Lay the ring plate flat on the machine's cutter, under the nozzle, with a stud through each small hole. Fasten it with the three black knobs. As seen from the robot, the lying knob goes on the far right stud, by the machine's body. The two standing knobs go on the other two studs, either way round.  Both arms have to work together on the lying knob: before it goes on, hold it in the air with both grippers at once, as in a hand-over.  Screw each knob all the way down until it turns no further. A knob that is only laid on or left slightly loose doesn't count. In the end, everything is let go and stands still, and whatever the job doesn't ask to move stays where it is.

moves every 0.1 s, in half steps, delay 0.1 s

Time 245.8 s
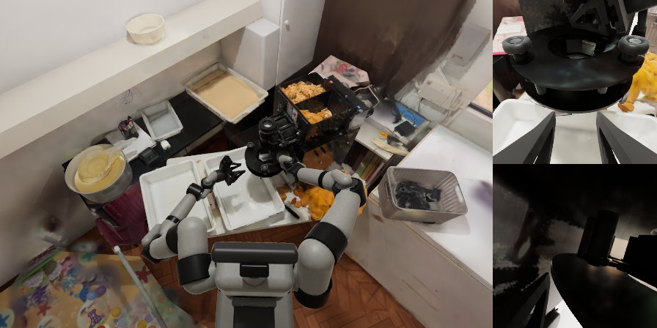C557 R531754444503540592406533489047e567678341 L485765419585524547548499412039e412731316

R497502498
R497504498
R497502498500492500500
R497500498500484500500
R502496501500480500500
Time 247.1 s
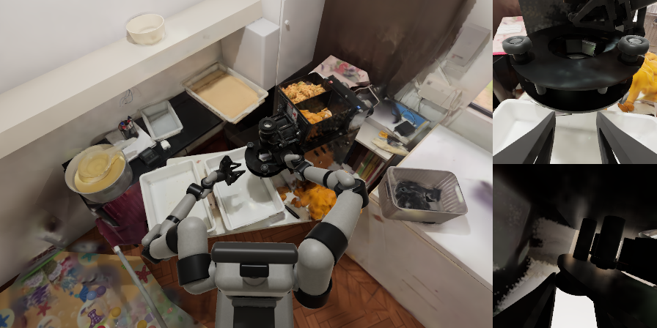C557 R530755444484543589410531469034e568678340 L485765419585524547548499412039e412731316

R500496500503498499493
R500498500501508498490
R502500501501516498490
R502498501503520499504
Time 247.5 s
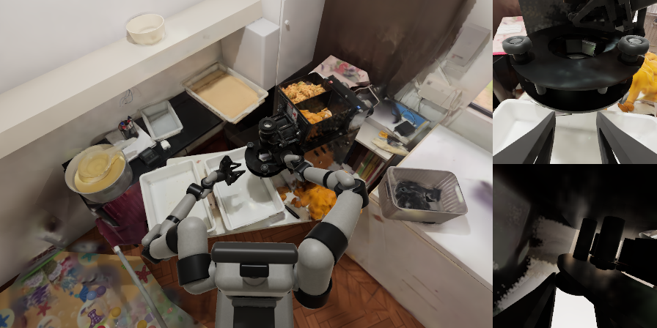C557 R530754444487542590410532472034e568678340 L485765419585524547548499412039e412731316

R505498503503524499500
R507500504503524499490
R505502503500524500490
R505500503500516500490
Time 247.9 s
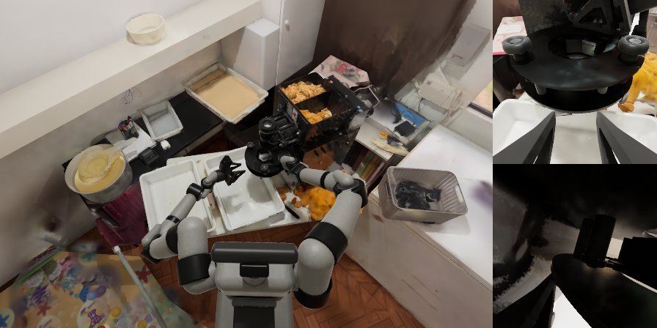C557 R530754443499541591407533484035e568678340 L485765419585524547548499412039e412731316

R506498506500510500490
R506498506500506500490
R506498506500506500490
R506498506500506500490
R504498505502506501490
R506498506502506501490
R506498506500506500490
R507500504500506500490
R506498506502506501490
R504498505502506501490
R507500504500506500490
R507500504500506500490
R506498506500506500490
R506498506500506500514
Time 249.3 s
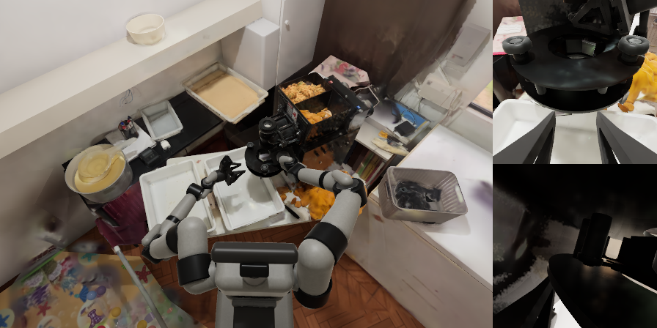C557 R530754443501541591407533486035e567678340 L485765419585524547548499412039e412731316

R506498506502506501513
R504498505502504501509
hold
hold
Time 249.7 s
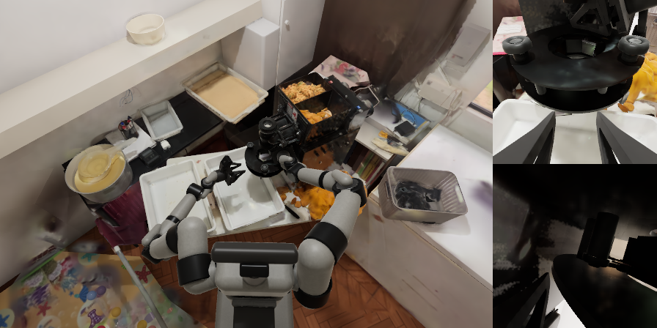C557 R531754444502541591406533488047e567678341 L485765419585524547548499412039e412731316

hold
R500500500500492500500
R500498500498484499500
R501498498498480499500
R503494499501480498500
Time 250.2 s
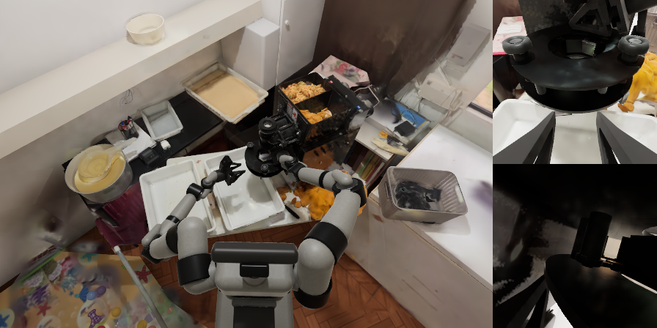C557 R529755444495542591407532480047e567678340 L485765419585524547548499412039e412731316

R507496500499480497500
R506496499498478499500
R503496499501486498480
R504496501501496498480
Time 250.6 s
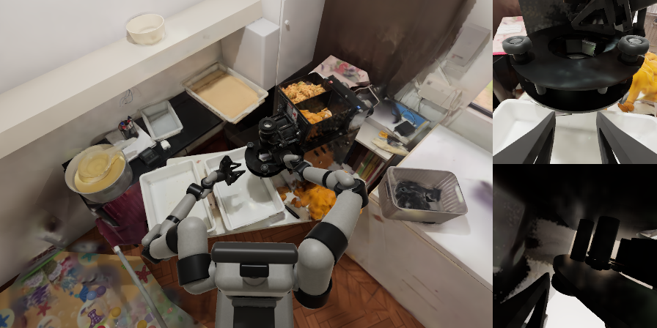C557 R530754444485543589410532470037e568678340 L485765419585524547548499412039e412731316

R499498497501498498490
R499498497501498498493
R499498497501498498493
R501498498501498498493
R501500498501506498490
